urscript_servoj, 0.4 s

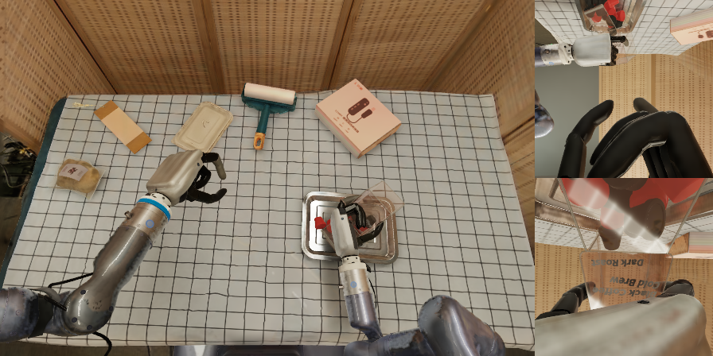R joints 52 -110 -11 -77 -38 96 -119, 446 -253 111, 56 -76 -33, 80 60 -3, 72, tips -2 84 132, -8 144 144, -23 81 103, -33 82 79, -50 83 72. L joints -63 -60 -23 -123 9 60 23, 444 80 270, 8 -89 -45, 100 8 1, 21, tips 14 94 114, 37 113 139, 35 78 87, 45 82 71, 57 84 57. Camera 223 -8 857, 37 0 -93, 3 -100 1
servoj([0.9030, -1.9263, -0.1991, -1.3407, -0.6613, 1.6771, -2.0851]) # right
rq_move(82) # right
set_thumb([-0.002, 0.084, 0.132]) # right
set_index([-0.008, 0.144, 0.144]) # right
set_middle([-0.023, 0.081, 0.103]) # right
set_ring([-0.033, 0.082, 0.079]) # right
set_little([-0.050, 0.083, 0.072]) # right
servoj([-1.0990, -1.0444, -0.4032, -2.1394, 0.1651, 1.0448, 0.4063]) # left
rq_move(204) # left
set_thumb([0.014, 0.094, 0.114]) # left
set_index([0.037, 0.113, 0.139]) # left
set_middle([0.035, 0.078, 0.087]) # left
set_ring([0.045, 0.082, 0.071]) # left
set_little([0.057, 0.084, 0.057]) # left

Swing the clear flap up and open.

servoj([0.9742, -1.6390, -0.1379, -1.7164, -0.6259, 1.6575, -2.0617]) # right
rq_move(101) # right
set_thumb([-0.002, 0.085, 0.132]) # right
set_index([-0.008, 0.143, 0.144]) # right
rq_move(205) # left
